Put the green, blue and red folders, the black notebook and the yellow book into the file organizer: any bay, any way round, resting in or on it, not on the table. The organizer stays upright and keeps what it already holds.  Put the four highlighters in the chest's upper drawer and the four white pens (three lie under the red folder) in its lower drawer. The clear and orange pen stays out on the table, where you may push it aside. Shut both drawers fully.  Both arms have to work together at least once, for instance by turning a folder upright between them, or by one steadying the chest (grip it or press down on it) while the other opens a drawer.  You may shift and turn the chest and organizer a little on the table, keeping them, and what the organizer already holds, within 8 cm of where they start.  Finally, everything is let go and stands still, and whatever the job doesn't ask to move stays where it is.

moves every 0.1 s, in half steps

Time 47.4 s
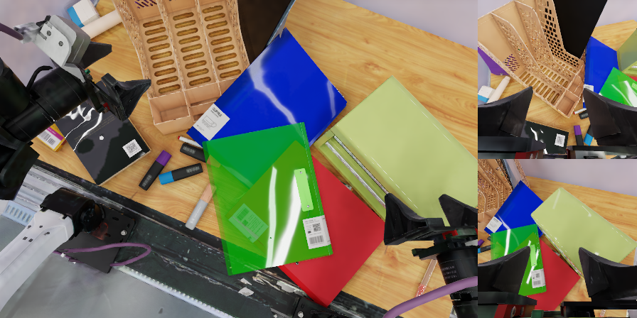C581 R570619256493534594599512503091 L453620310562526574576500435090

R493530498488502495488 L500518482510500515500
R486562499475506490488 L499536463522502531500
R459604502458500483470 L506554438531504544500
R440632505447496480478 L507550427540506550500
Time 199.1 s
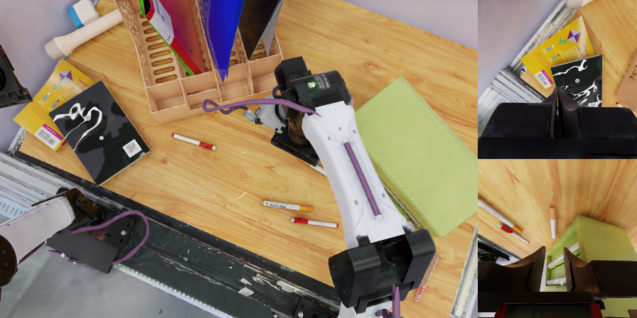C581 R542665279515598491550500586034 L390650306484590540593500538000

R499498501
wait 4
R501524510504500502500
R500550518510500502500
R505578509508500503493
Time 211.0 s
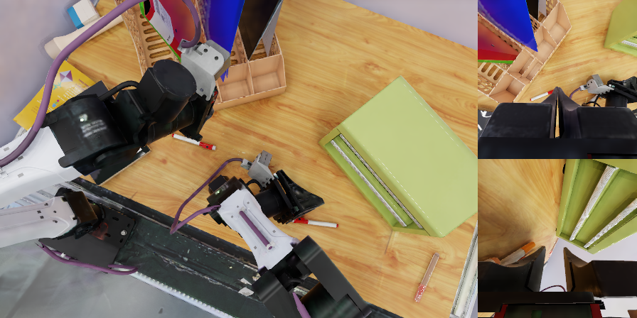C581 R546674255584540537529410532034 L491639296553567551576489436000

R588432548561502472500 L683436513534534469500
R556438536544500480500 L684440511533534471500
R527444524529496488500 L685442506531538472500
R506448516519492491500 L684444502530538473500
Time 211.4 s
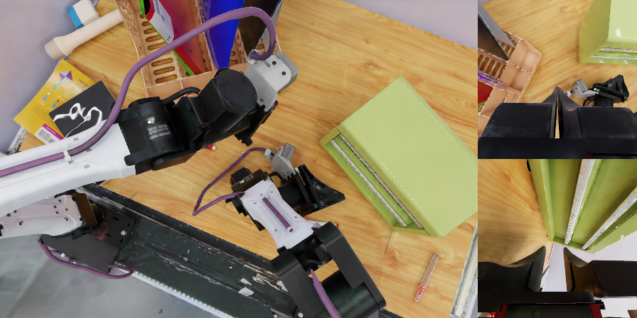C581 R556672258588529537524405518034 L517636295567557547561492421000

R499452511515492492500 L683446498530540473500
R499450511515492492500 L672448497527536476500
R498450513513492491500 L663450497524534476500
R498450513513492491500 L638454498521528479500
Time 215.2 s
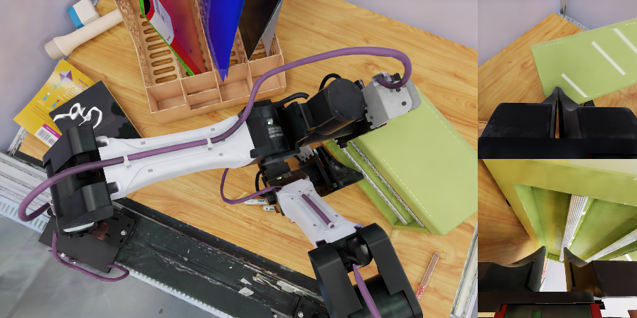C581 R567672270588525540520404517034 L563636293588536530532500405000

R515464511516506497483 L490532501497498505500
R515464511516506497483 L490530501497498505500
R515464511516506499469 L489530499497498508500
R508464512516504499481 L489530499495498510500
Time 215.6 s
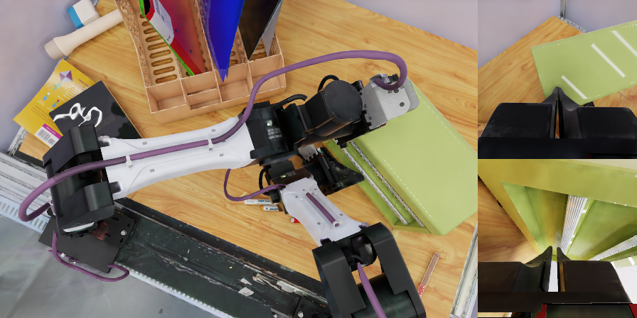C581 R569671270589525538520403516005 L563636293589533531532500405000

R504468502514504498490 L487530498495498510500
R503476489509504498500 L487530498495498510500
R488480465506506498500 L487528498495498510500
R471476443506508498500 L487528498495498512500
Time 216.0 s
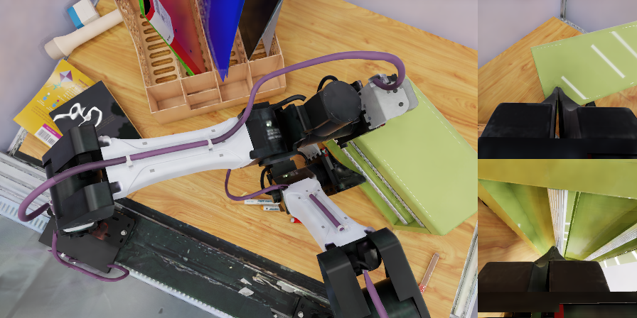C581 R570669268590524536522403511000 L563635293589533531533500405000

R440476427501508499500 L487528498497500511500
R417480416499506499500 L487528498497500511500
R410500411490504504500 L490524498497500511500
R416514406483506507500 L490524498498500510500
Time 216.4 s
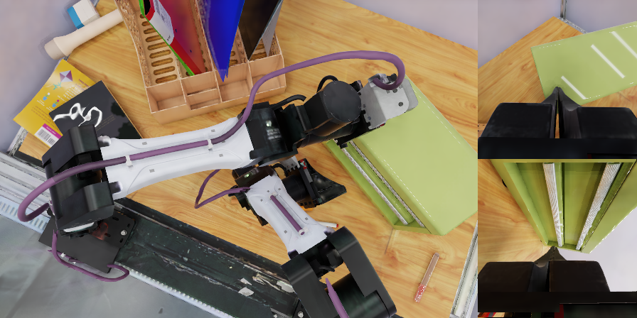C581 R556666261588523541523403506000 L563636293589533531533500405000

R435512424484506509500 L490522498497500508500
R449512446487506509500 L493522498497500508500
R473514460487508504500 L493522498497500508500
R490514468486510502500 L493522498497500508500
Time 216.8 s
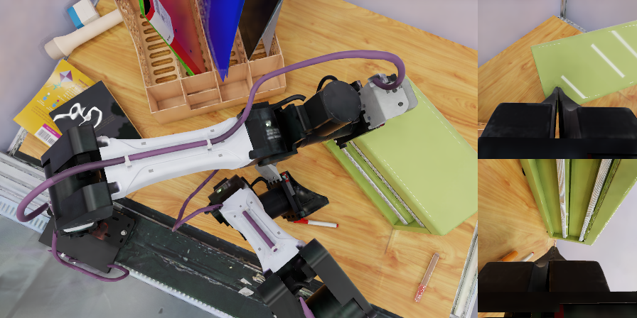C581 R547666256586528543527404507000 L563636293589533531533500405000

R499514474486510499500 L493522498498500507500
R501514477485508498500 L494522500498500507500
R501512477486508496500 L494522500498500507500
R500512479486508496500 L494522500498500507500
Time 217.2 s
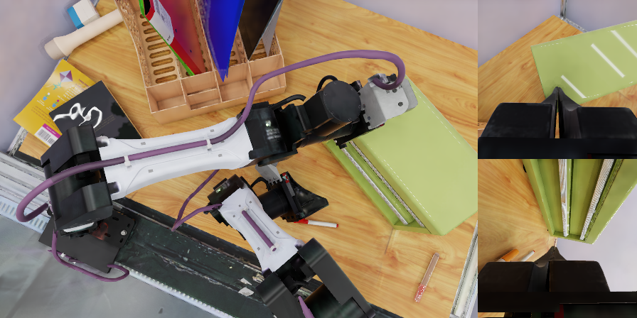C581 R547666255587529541528404508000 L563636293589534531533500405000

R501512480487506498500 L494522500498500507500
R501506486492504500500 L494522500498500507500
R500500492 L494522500498500507500
R499498496 L494522500498500507500
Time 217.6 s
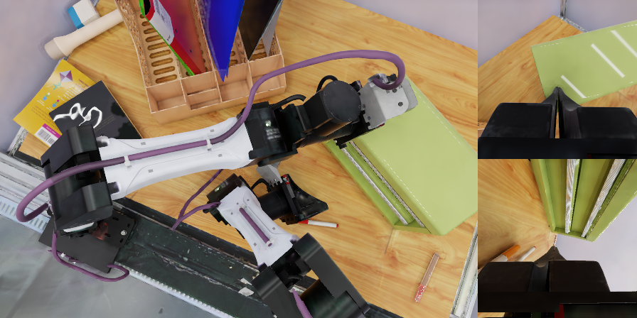C581 R548668253588530537528405512000 L563636293589534531533500405000

L494522500498500507500
L494522500498500507500
L494522500498500507500
L494522500498500507500
L494522500498500507500
R493492495501498499536 L494522500498500507500
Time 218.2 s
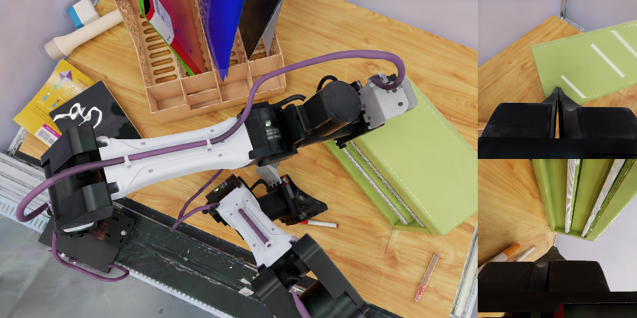C581 R547667253588530537527405512003 L563636293589534531533500405000

R482486489501498499536 L494520500498500507500
R485486489501498499530 L494522500498500507500
R489490494 L494522500498500507500
R497494497 L494522500498500507500
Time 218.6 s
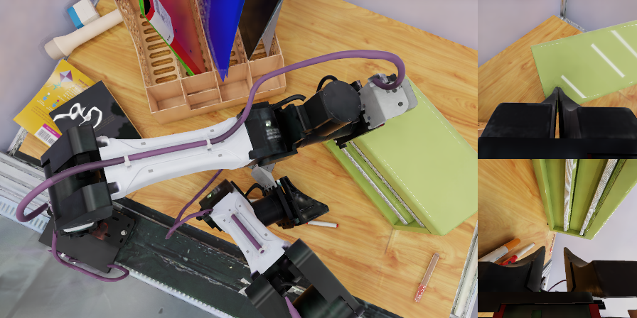C581 R545666252587529539526404513035 L563636293589534531533500405000

L494522500498500507500
L494522500498500507500
L494522500498500507500
L494522500498500507500
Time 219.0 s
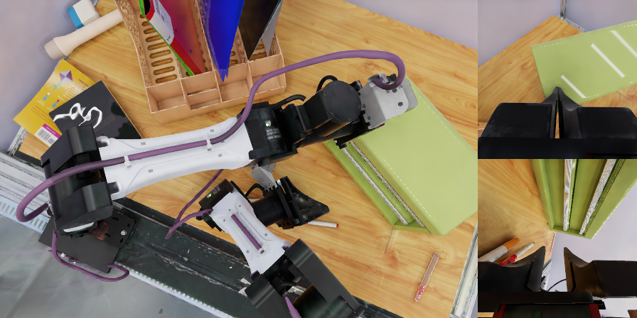C581 R545666251588529538526404512035 L563636293589534531533500405000

L494522500498500507500
L494522500498500507500
L494522500498500507500
L494522500498500507500
L494522500498500507500
L494522500498500507500
R514500525503496497500 L494522500498500507500
R531502550505492493500 L494522500498500507500
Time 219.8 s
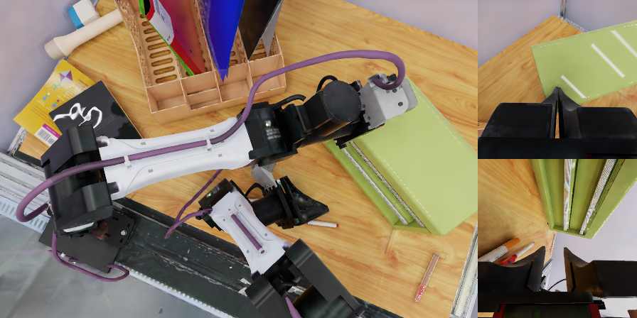C581 R546666252588529538527404512035 L563636293589534531533500405000

R553502565506492489500 L494522500498500507500
R568498576509494486500 L494522500498500507500
R565496558506496486500 L494522500498500507500
R553492538505496488500 L494520500498500507500
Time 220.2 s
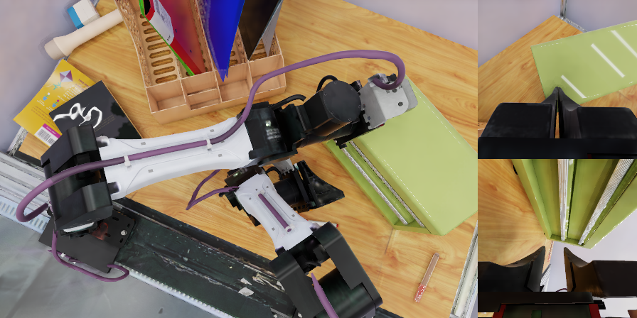C581 R555667260590526535524404511035 L563636293589534531533500405000

R530490522505494490500 L494522500498500507500
R515488514506492492500 L494522500498500507500
R505488512506492495500 L494520500498500507500
R505488509506492495500 L494522500498500507500
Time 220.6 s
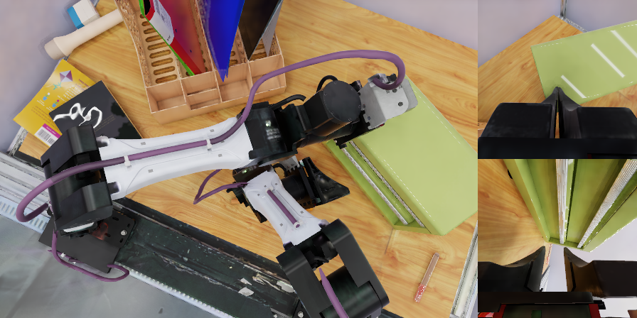C581 R557668261590525535523403511035 L563636293589534531533500405000

R504488507506492495500 L494522500498500507500
R505488506506494495500 L494522500498500507500
R502488506506494495500 L494522500498500507500
R502492506504496496500 L494522500498500507500
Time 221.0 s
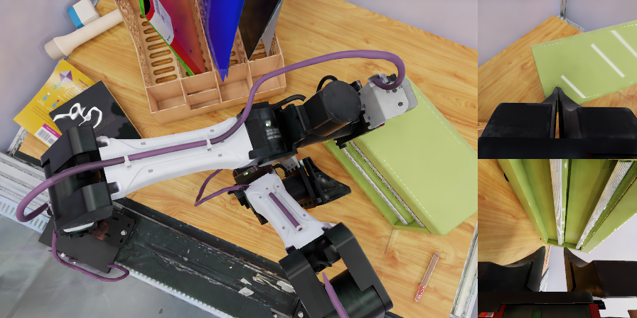C581 R558666262589523538521403510035 L563636293589534531533500405000

R501496501 L494522500498500507500
L494522500498500507500
L494522500498500507500
L494522500498500507500
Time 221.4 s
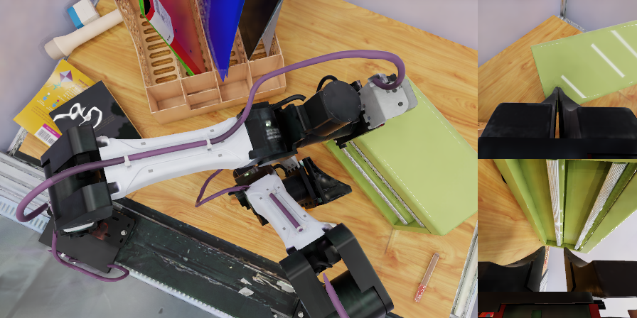C581 R558666262589522539520402509035 L563636293589534531533500405000

L494522500498500507500
R511510522 L494522500498500507500
R524518545501500499500 L494522500498500507500
R538516555 L494522500498500507500
R546510555 L494522500498500507500
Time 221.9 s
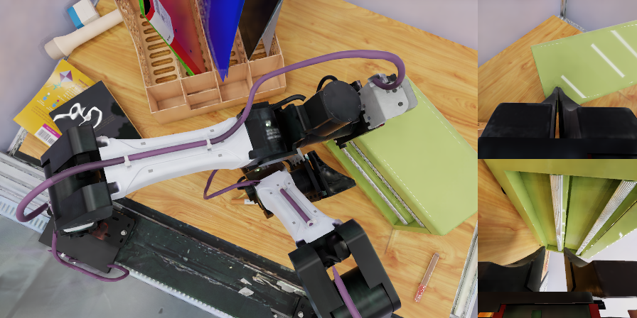C581 R562668266590522538520402510035 L563636293589534531533500405000

R542502551 L494522500498500507500
R534494550 L494522500498500507500
R530494543504498502500 L494522500498500507500
R529496536 L494522500498500507500
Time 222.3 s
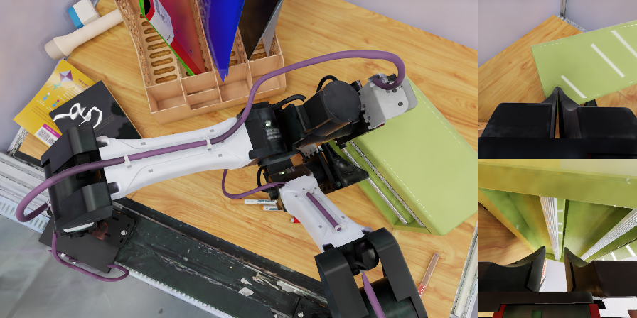C581 R569668271590522538520403511035 L563636293589534531533500405000

R520500522503500500500 L494522500498500507500
R511502509 L494522500498500507500
R501502507 L494522500498500507500
R500502506 L494522500498500507500
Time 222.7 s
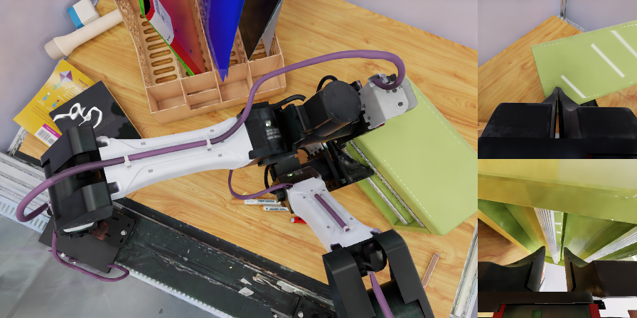C581 R571668272590522538519402511035 L563636293589534531533500405000

R500500506504500502482 L494522500498500507500
R500498506504502502482 L494522500498500507500
R500498506504502502469 L494522500498500507500
R498500504503502503481 L494522500498500507500
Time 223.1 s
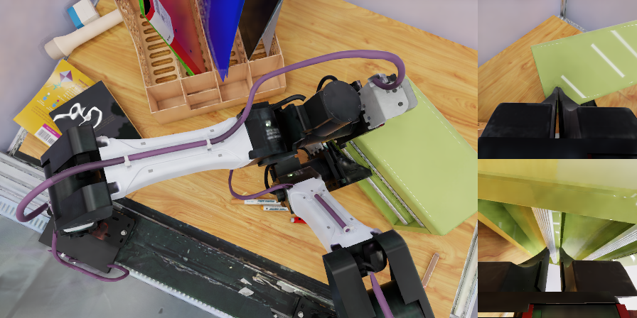C581 R571667272590521538518402512018 L563636293589534531533500405000

R500502497503502503482 L494522500498500507500
R502504487501504504482 L494522500498500507500
R485500465504506504482 L494522500498500507500
R469498442504510504490 L494522500498500507500
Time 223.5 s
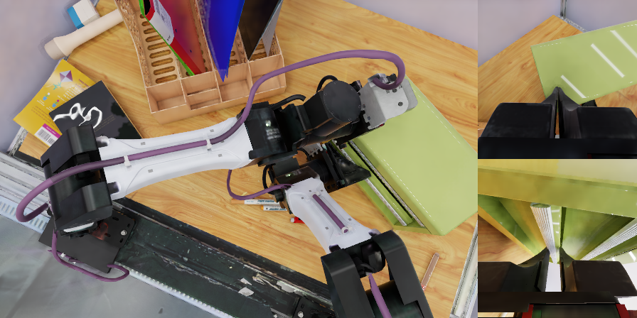C581 R569667270590522538519402511019 L563636293589534531533499405000

R444494422503512503490 L494522500498500507500
R430488410501514501490 L494522500498500507500
R421492412500510506490 L494522500498500507500
R411496416498508510490 L494522500498500507500
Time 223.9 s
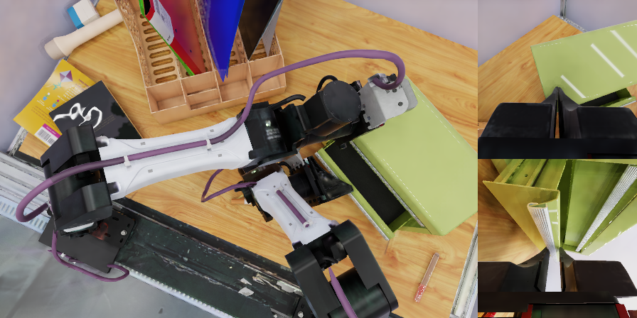C581 R559667262590523537521403511019 L563636293589534531533499405000

R423498435498506510490 L494522500498500507500
R436498458498504510490 L494522500498500507500
R462498478501504507490 L494522500498500507500
R477498489501504504490 L494522500498500507500
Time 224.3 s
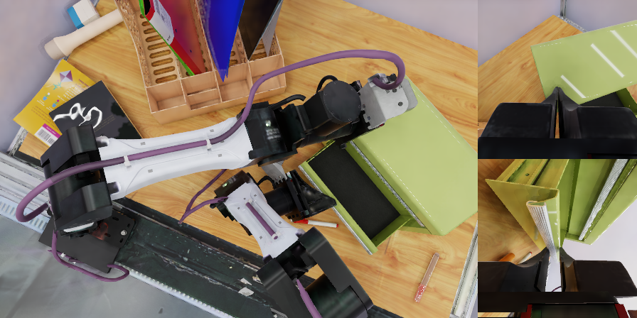C581 R551667255589527537524404512019 L563636293589534531533499405000

R483498496 L494522500498500507500
R486498499 L494522500498500507500
R487498498 L494522500498500507500
R486498499 L494522500498500507500
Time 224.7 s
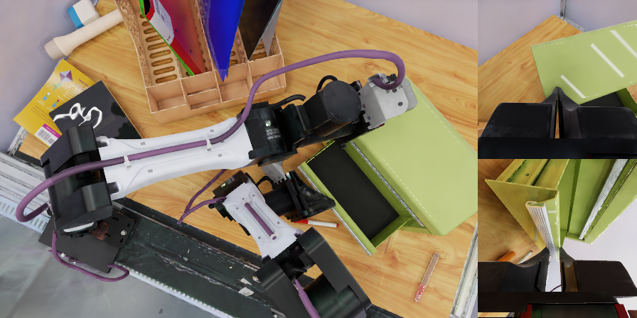C581 R550667255589527536524404513019 L563636293589534531533499405000

R489498499 L494522500498500507500
R490498501 L494522500498500507500
R494498502 L494522500498500507500
R496498504 L496520498498500507500
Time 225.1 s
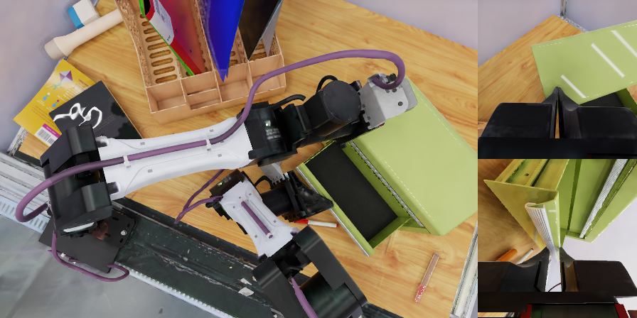C581 R549667254590528535525404512019 L562636293589534531533499406000

R497498503 L496520498498500507500
R497498503 L497520500498500507500
R497498503 L497520500498500507500
R497498503 L496520498498500507500
R498498504 L496520498498500507500
L497520500498500507500
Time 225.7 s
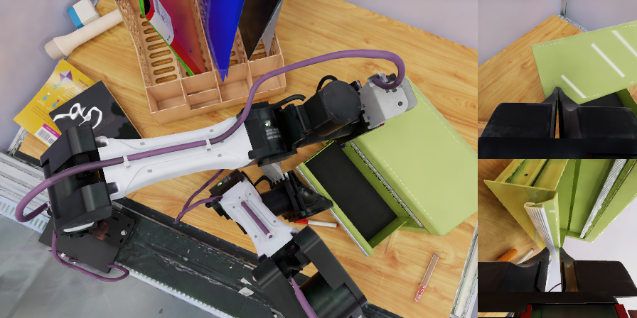C581 R549667255589528535525404512019 L562636293589534531533499406000

L497520500498500507500
L497520500498500507500
L497520500498500507500
L497520500498500507500
R499498499501500501514 L490502498497500511500
R499496493501502501508 L485482498493498517500
R479498479497502503510 L456452505491488514500
R470504457483502499500 L431422510488478508500
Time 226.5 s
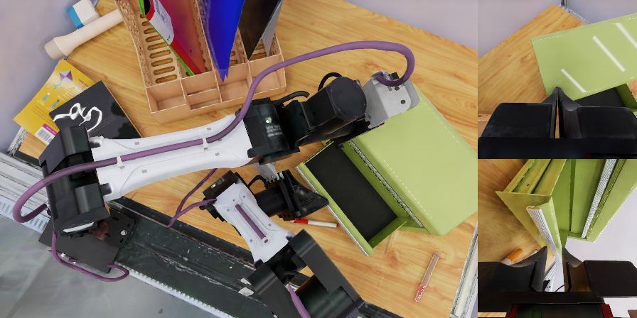C581 R545667256588528540528404505028 L558636292585544530535498406000

R454510458457490503500 L388426519487466501500
R445518463434478510500 L358432527488456492500
R449520473418470517500 L344430532491450484500
R451516484415464525500 L355402536496448471500
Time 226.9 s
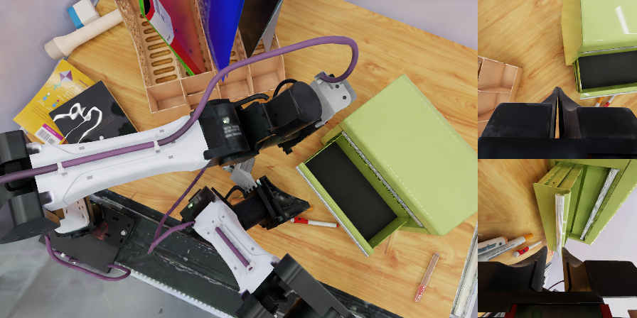C581 R534666253580539545531408525029 L529647292565566538553497415000

R452514489412460528500 L370384538501448465500
R454520487409456527500 L376390538501448465500
R453526486406452527500 L376406538499446469500
R450528486408450529500 L375422537497446473500
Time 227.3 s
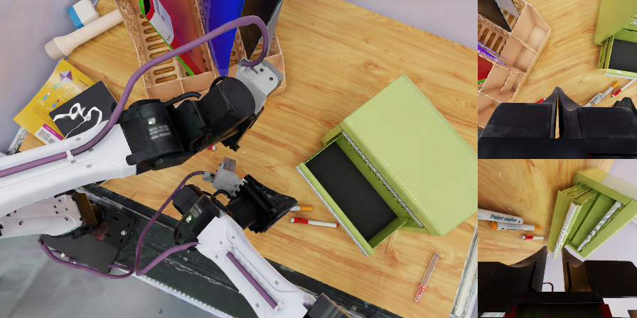C581 R526664253564564543536426557029 L501646293550572548574494433000

R444524488410448532500 L376432535498448477500
R443522487413446535500 L375436534498448477500
R443520487413446535505 L376440535500450479500
R444520485414446536505 L377444537501452480500
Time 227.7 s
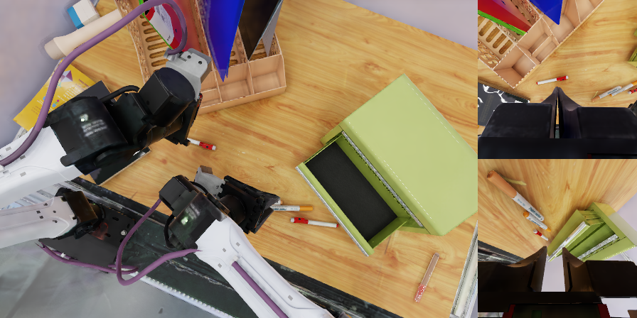C581 R516663253544584532530453583031 L473647294531580551590493456000

R448516487419448535500 L379448538502454482500
R454518487420452534500 L382454539504458483500
R464524487429456526500 L384458542504462483500
R471534486435462520500 L385460546508464485500
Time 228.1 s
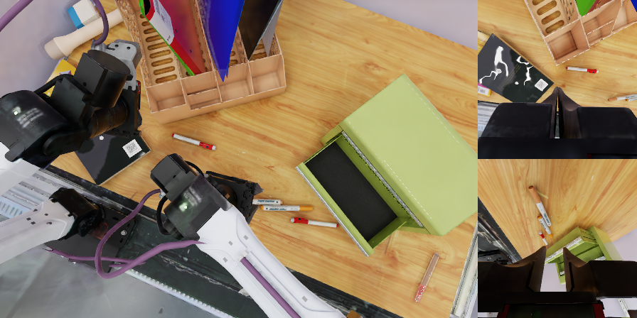C581 R507659255525595517519477595033 L447649295512587548599494485000

R478542485443466514500 L384462553511468488500
R479540489448470514500 L380464561513472491500
R486538494460478512500 L374466569514472495500
R496536496470486508500 L367468576518472500500
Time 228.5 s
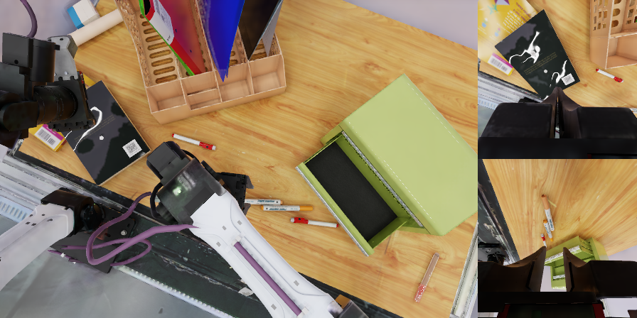C581 R503659256520598507511490599033 L422651294498592538599496514000

R505538493476490506500 L376468581522478504500
R506538492477492504500 L387464587527482506500
R505540493477492504500 L397458592532488509500
R506540492479492503500 L399452598535490512500
